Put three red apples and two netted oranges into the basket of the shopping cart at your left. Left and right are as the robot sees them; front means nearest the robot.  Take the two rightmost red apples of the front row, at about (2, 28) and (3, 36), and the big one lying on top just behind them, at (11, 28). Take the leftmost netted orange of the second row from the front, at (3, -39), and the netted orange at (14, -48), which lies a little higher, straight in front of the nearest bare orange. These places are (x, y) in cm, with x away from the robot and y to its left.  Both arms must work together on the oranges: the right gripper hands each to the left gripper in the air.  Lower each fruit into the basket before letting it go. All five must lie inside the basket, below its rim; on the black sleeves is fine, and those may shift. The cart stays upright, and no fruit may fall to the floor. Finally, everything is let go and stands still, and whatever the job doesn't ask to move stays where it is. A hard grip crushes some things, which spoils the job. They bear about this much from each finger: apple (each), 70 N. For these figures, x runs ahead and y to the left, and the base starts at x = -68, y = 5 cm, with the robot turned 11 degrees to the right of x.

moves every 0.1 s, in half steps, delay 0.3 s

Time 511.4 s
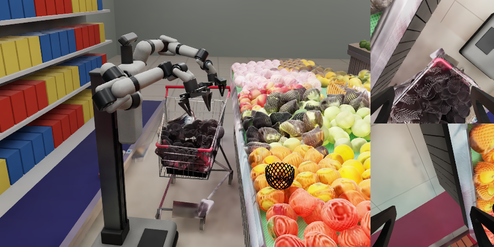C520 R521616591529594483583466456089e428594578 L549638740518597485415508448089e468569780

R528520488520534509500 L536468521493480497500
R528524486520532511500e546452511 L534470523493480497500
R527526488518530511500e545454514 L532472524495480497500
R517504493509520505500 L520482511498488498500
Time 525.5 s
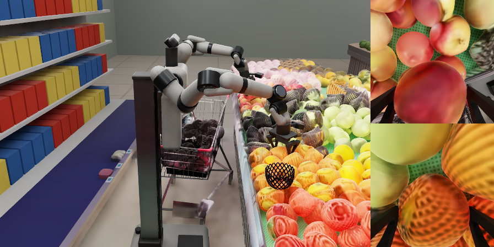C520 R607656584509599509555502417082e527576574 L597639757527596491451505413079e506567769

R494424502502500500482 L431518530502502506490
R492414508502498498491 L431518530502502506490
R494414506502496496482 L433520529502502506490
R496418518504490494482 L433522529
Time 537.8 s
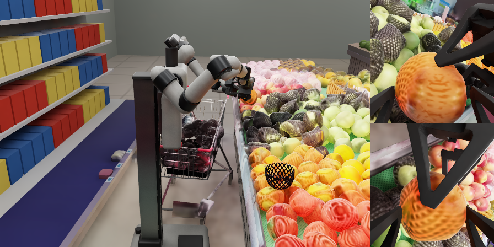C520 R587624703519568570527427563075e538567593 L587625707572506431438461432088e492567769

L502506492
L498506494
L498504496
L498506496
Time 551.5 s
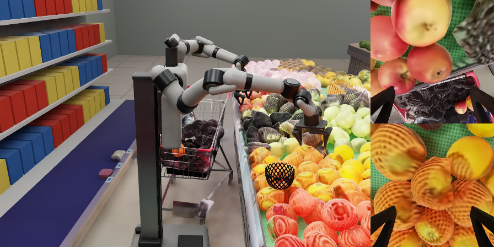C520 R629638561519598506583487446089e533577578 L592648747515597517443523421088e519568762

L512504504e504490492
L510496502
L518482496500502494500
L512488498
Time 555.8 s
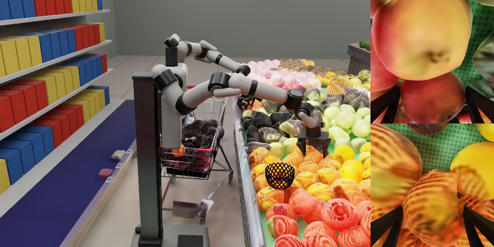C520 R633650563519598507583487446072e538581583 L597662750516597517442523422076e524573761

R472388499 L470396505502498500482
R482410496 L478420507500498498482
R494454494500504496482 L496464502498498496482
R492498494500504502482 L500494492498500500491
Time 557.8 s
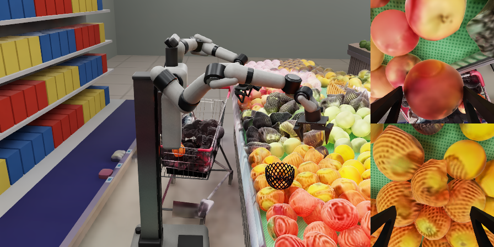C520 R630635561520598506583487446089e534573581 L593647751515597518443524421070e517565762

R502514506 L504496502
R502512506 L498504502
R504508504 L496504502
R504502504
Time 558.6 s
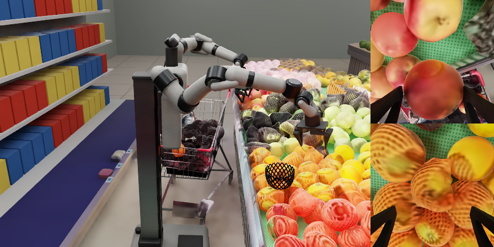C520 R630639561518598506583488446089e535575581 L593646751516597518442524422070e517564761

hold
hold
hold
hold
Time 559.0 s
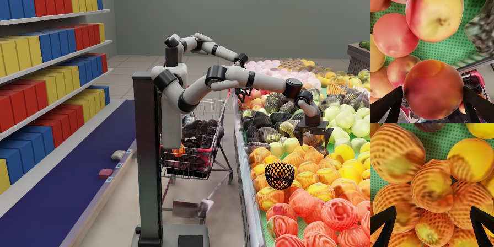C520 R631639561518598507583488446089e536575581 L593646751516597518442524422070e516563761

R502514500500500500491 L474500515500502502490
R504528500500500500491 L449500529
R504536500500500502489 L437496544502502502490
R504536502500500502495 L441492548
R506532502 L443492543500502500490
R506530504 L439500542
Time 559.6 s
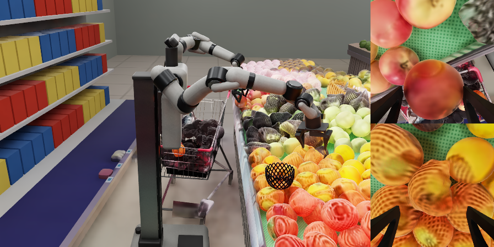C520 R631643561518598507583488446078e536577582 L585647754513598517441522422070e510561762

R506530504 L437506544502502502490
R506526506 L437514540
R504520504 L439516540502502502490
R500516502 L441524537502502502490
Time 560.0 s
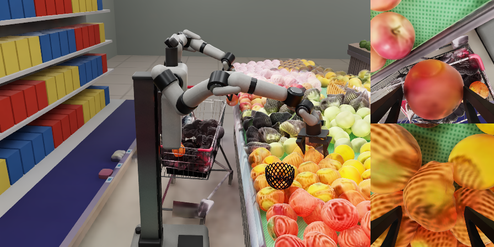C520 R632649561518598506583488446075e538581583 L573647762513598516439521423070e498559764

R498514502 L443530535502504500490
R498514500 L445538531500504500490
R498512500 L447542529
R498512502e504494504 L449548527500502504490
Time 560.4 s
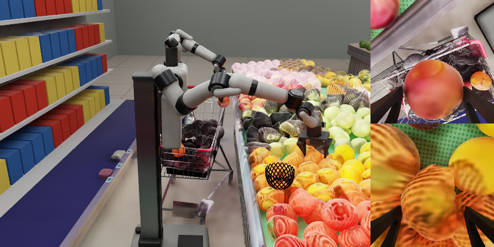C520 R633650561519598507583488446075e539582583 L561652768512598517437520425070e487558765

R498512500e504494504 L451556525
R500506500 L449558525
L451556527504502502490
L449556531
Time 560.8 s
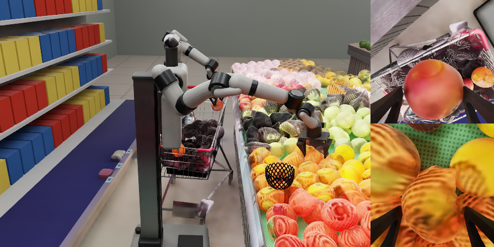C520 R633650562519598507583488446075e539582584 L553660772512598515436519426069e482559764

L451556529502502504490
L449558527
L449556529502502504490
L449556527
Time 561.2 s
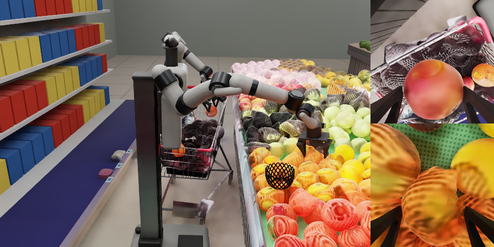C520 R633651562519598507583488446075e540582584 L543672776511598514434518427069e481561765

L447558525502504504490
L449558523502504504490
L451558521502504504490
L449560521
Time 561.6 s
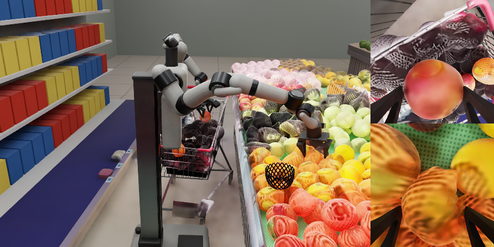C520 R633651562519598507583488446075e540582584 L534683781510598515433517427069e484563766

L447560521500504504490
L446562517500502506490
L450564519
L452566513500502504490
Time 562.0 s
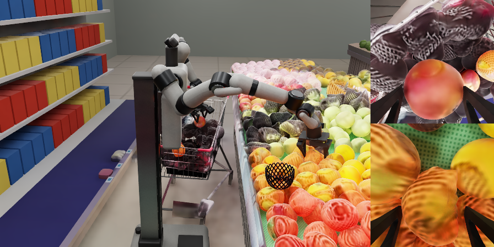C520 R633651562519598507583488446075e540582584 L525694786509598515431517429069e490567767

L454570511498504504490
L458572511
L464572509
L470574503500500504490
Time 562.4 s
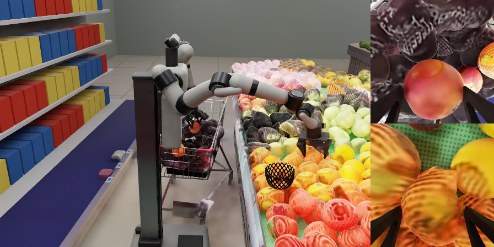C520 R633651562519598507583488446075e540582584 L518706790508599515430516430069e497575769

L474576501
L478570499
L478558499
L482548498
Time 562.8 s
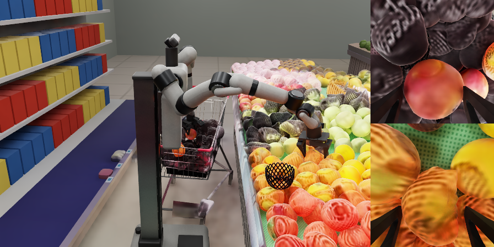C520 R633651562519598507583488446075e540582584 L513719792507599515430516431069e504587770

L486538500
L488530498e496530502
L488524498e494524502
L482518502
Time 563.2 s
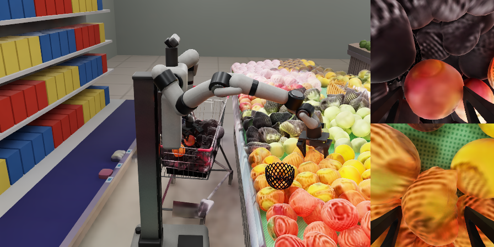C520 R633651562519598507583488446075e540582584 L512729793507599515430515431069e508597770

L474516503
L484516502
L492516500
L492516498
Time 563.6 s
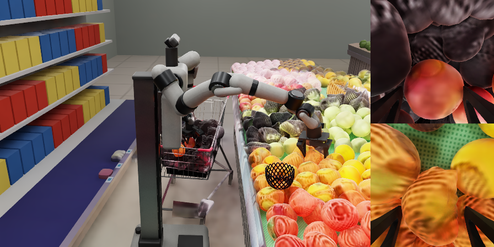C520 R633651562519598507583488446075e540582584 L511732793506599515430515430069e508601770

L490514498
L490508498
L492504500
L494502502
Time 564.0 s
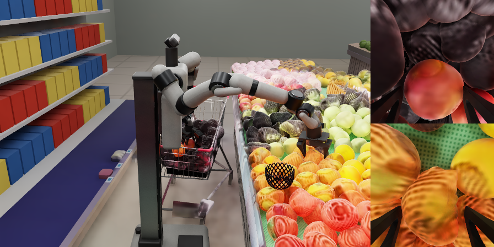C520 R633651562519598507583488446075e540582584 L511735793506599515430515430069e508603769

L492502502
L492502500
L492502500
L494502500
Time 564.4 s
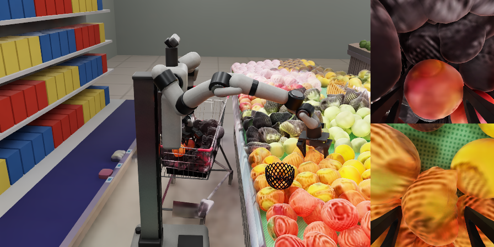C520 R633651562519598507583488446075e540582584 L511735793507599515430515430069e508604769

hold
hold
hold
hold
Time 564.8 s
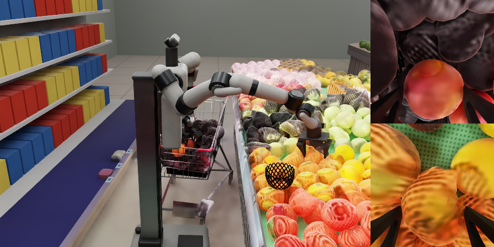C520 R633651562519598507583488446075e540582584 L510736793506599515430515430069e508604769

R500500498498500500491 L500500500500502500521
R498500496498500500491 L500500500500502500521
R498500496498500500482 L502476498496500498516
R498500496500500500482 L504454494492498496500
R498482496500500500482 L506428496486498492500
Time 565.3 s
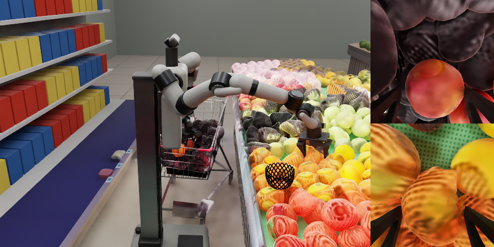C520 R633651562519598507583488446073e540582584 L510736793506599515430515430087e508602769

R498464496500500500491 L516414496484498488500
R490442500500500500491 L516418494486498490500
R484420500502500500491 L514428494486498492500
R480410512504496496490 L518438486486498490500
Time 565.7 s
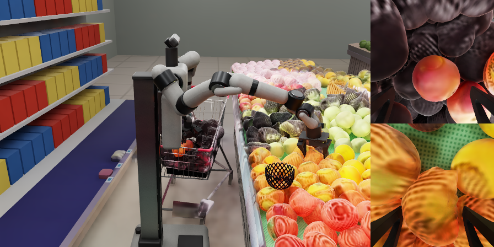C520 R633650562518598506584488447070e539580584 L511724791511599507431513428088e505593771

R477416523506492492490 L519440480484498490500
R475426533508486488490 L517440478484498492500
R475434543512482486490 L521440477484498490500
R475438549512478482482 L525444473484498490500
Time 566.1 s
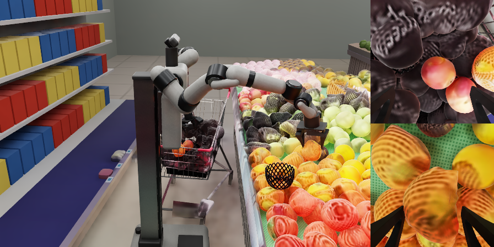C520 R629638565519598509586488450066e533572580 L514712789517598497434510426088e499581771

R477438551512476480491 L525446471484498490500
R479438555513474478491e437510458 L529448467484498490500
R479440555513472478491e441522457 L529450467482496490500
R475444559516472480490 L529452465482496488500
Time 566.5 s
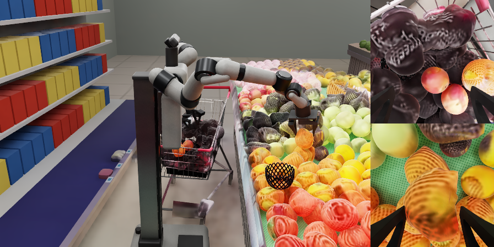C520 R623629575525595520591484462064e522567573 L519701784524596487435506424088e493572769

R473444561516472482490 L531452465482496488500
R474444563514472480490 L533452463482496488500
R476446563512472480490 L535452463480496488500
R476450567512472480490 L537452465480496488500
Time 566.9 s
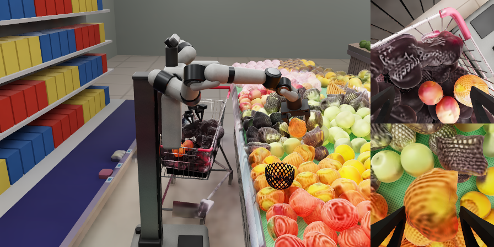C520 R619623584531590532594476475063e513570567 L523693778529593478437501423088e488567768

R476454567512472480490 L535452465482496488500
R474460567512474480490 L535450463482498488500
R474466567510474480490 L535450463480498488500
R476468569510476480490 L537450465480496486500
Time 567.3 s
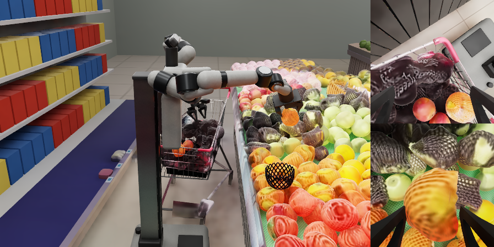C520 R613615599535581547593465491063e506578563 L530684770537586466439495421088e483562766

R480470569509476478490 L533452463482496486500
R482476568509478478490 L533452463482498488500
R480482571510478480490 L535450463480498488500
R480488571508478482490 L537448465480496488500
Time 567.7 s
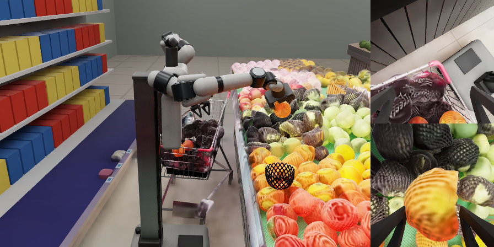C520 R608611613535573558589454504063e503583561 L536675763545578456440490421088e479560764

R480488573510478482490 L533450463480496488500
R482490572508480482490 L533450463482498486500
R482496574506480482490 L533450463482498486500
R482498574506480482490 L535450461480498488500
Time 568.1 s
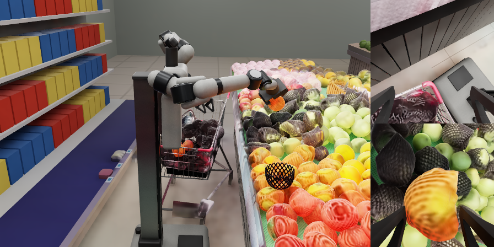C520 R604609627535565568580442514063e503584561 L542666757551568448441484421088e476558763

R482500574506480482490e520490510 L535450463480498488500
R482504574506480482490e524490511 L535448463482498486500
R480510575508480484490 L533448463482498486500
R484514570506482486490 L533448461482498488500
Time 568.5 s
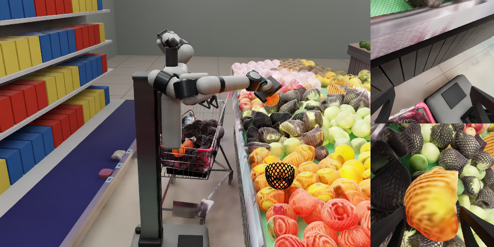C520 R601608642533557575569431522063e506580562 L549657750557557441441478422088e474557762

R482508574504480482490 L533450463482498488500
R482506576504480480490 L533448461480498488500
R480508575506480482490 L531450463480498488500
R480512575506480484490e541498525 L531448459482498486500
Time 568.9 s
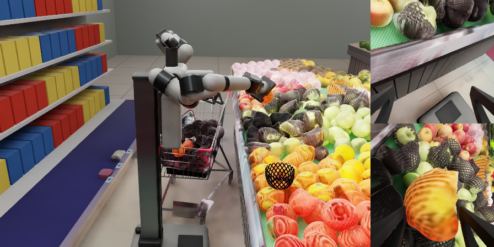C520 R598610656530549582558423525063e512577566 L555648743563545436441474423088e473556761

R482510574504480482490e545500529 L531448459482498488500
R484510570506482482490 L531450459482498488500
R484518570506480484490 L531450459482500488500
R482518572506478482490 L531450457482500488500
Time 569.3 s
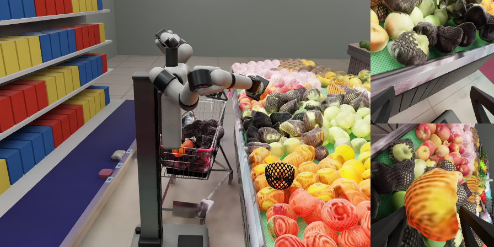C520 R594611671524543587544415529063e520575571 L561639736567532433441468425088e472556761

R482520572506480482490 L531450453482500488500
R480524571506480482490 L527454451482500488500
R483526560506480482490e545502545 L523460453484500490500
R487524550506484484490e539504539 L519468458488500492500
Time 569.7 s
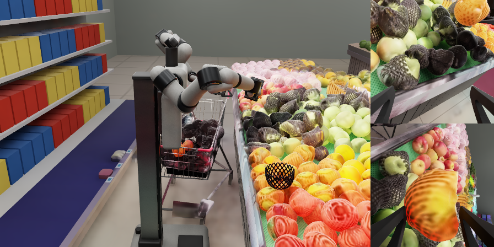C520 R591615685517537591530410530063e529574578 L566631729570519431440464428088e472557761

R487518542504486488490 L515474466490498492500
R493506524502492494490 L510484480494498496500
R496504520502494494490 L510492482
R496502520504494492490 L514494484498500498500
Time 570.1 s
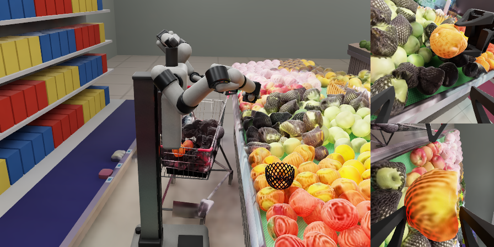C520 R588620695510532594517406530063e537575585 L570625722572510431439462431088e474558762

R495506522504492492490 L513494478
R496504514502496494490e506518502 L508494484
R500500510502498494490e504518500 L506496488
R498500510502498494490 L508496488
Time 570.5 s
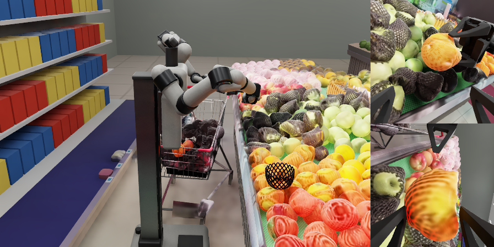C520 R587623698507531595513405530063e539577588 L572624720572509431439462431088e476558763

R504504508502498494490 L510496486
R500500510502496494490 L508496486
R500500512502496494490 L508496486
R500498512502496494490 L508496488
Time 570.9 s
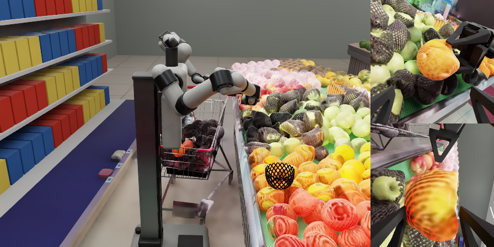C520 R586624700506530595510405529063e541580589 L574624719572508431439462431088e477559764

R500496510 L504496490
R500494506 L502496492
R500490502 L502496494
R500490502 L500496494
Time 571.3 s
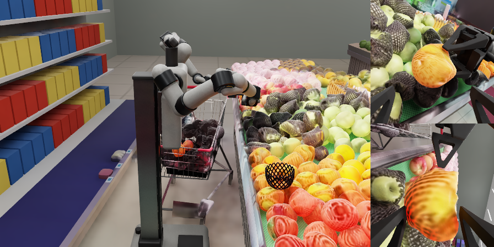C520 R586626701505529595508405529063e542581590 L575624717572508431439462431088e478560764

R500490502 L500496494
R500494502 L500496494
R502496500 L500496496
hold
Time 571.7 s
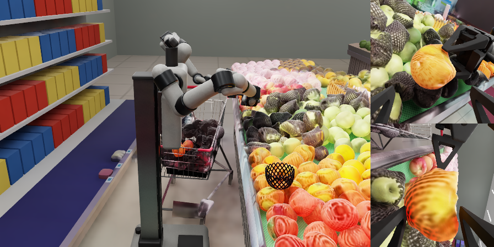C520 R586625702504529596507404529063e542581590 L575624717572508431439462431088e479560764

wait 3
L522504479
L539508465
L543506459
L531510467
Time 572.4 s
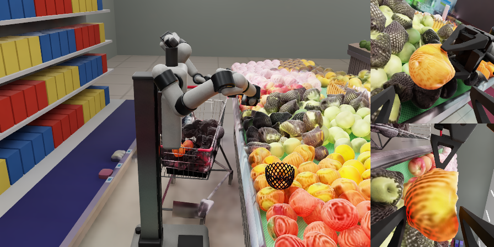C520 R586625702504529596507404529063e542581590 L576624716572508431439462431088e481561765

L525510477
L516508488
L512506492
L514504490
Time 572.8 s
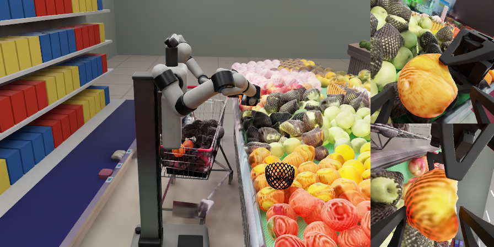C520 R586625702504529596506404529063e542581590 L583624708572507430437462432088e488564767

L514504488
L510506490
L508506492
L508506492
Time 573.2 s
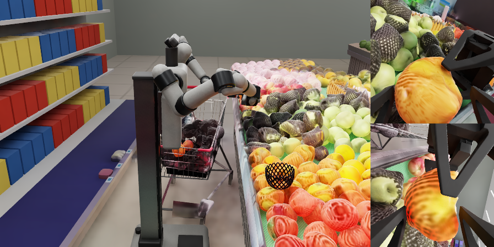C520 R586625702504529596506404528062e542581590 L586624706572507431438462432089e491565768

L510504490
L510504490
L506504494
L502504498
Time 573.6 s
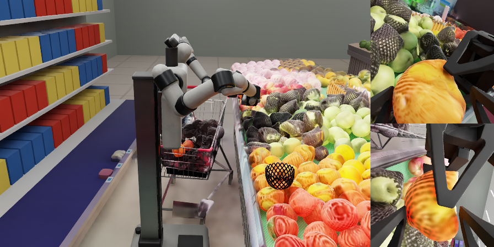C520 R586625702504529596506404528062e542581590 L587625705572507431438462432089e493567768

L500504500
L500504500
hold
hold
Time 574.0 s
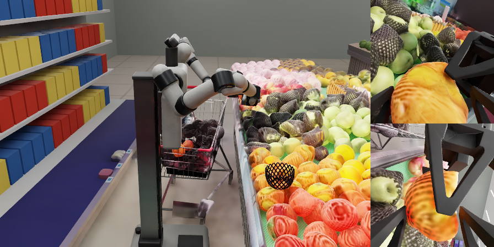C520 R586625702504529596506404528062e542581590 L588625704572507431438462432089e494567768

hold
L500502500498500502491
L500502500498500500491
L498500500500500500482
L498500500500502500482
L500498502500500500482
L498500500500500500482
L498500500500500500491
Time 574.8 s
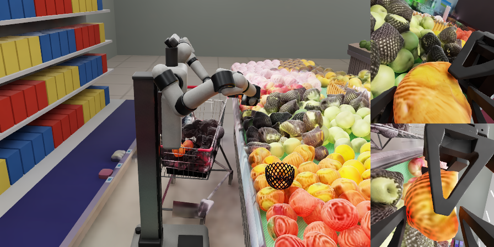C520 R586625702504529596507404528062e542581590 L588625704572507431439461431080e494567768

L500500502500500500491
L500500502500500500491
hold
hold
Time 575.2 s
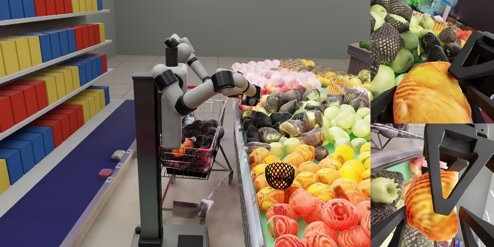C520 R586625702504529596507404528062e542581590 L588625704572507431439461432079e494567768

hold
R500500500500500500529
R500500500500500500529
R500502500500500500521
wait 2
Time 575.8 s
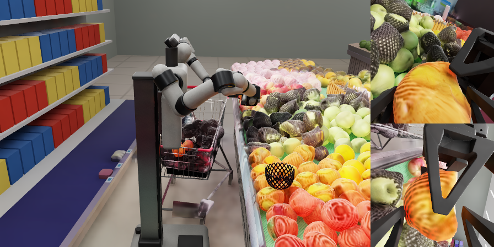C520 R586625702504529596506404528086e542581590 L588626704572508431438460432079e494567768

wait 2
R500498490
R500496480
R499490470 L482498518
R497494466 L463498539
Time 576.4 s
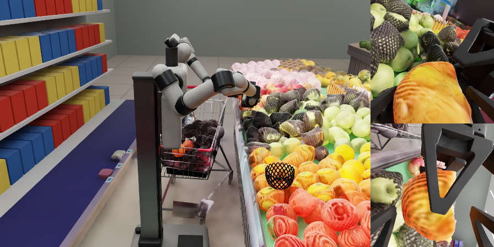C520 R586624702504528596506404528089e541581589 L588626704572507431438460432079e493567768

R497492468 L453510551506500502490
R497492472 L457516545510502504490
R495494470 L459528541514504508490
R497494468 L459540545516504508490
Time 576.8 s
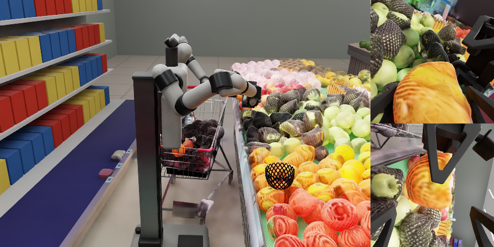C520 R586622696505527596507404526089e539581586 L583627710572509431439460431079e489565767

R497494466 L461544545518504508490
R497494466 L461548545518504510490
R497494466 L457552539518504512490
R497492466 L457554537518504512490
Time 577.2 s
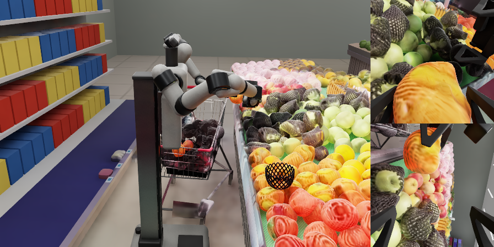C520 R586620690505527596506404526089e536581582 L575633718569518430438465429079e483562766

R495492468 L457558537518504512490
R495494468 L459558535516506512490
R497498478 L457556533518506512490
R498500490 L457558533518504512490
